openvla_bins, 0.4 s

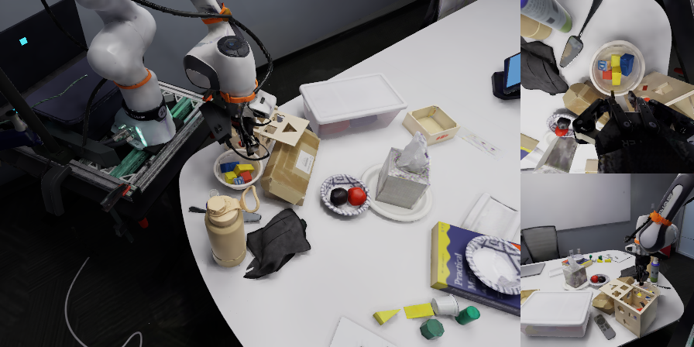R -39 -77 961, 5 58 82, -44 -72 54, 37. Camera 834, 0 -62 -79

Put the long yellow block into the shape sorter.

121 142 137 126 119 127 105
